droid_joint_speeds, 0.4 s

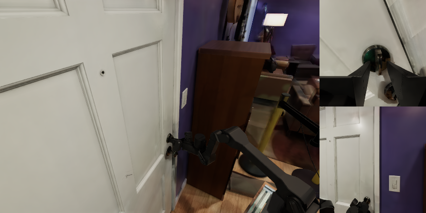R joints -14 168 86 80 -24 31, 596 -76 -73, 99 17 -3, 13 -85 -52, 31. Camera 125 483 612, 61 -60 -52, -71 -70 -3

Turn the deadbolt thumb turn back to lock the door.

[-0.05, -0.31, -0.58, 0.08, 0.02, -0.36, 0.33]
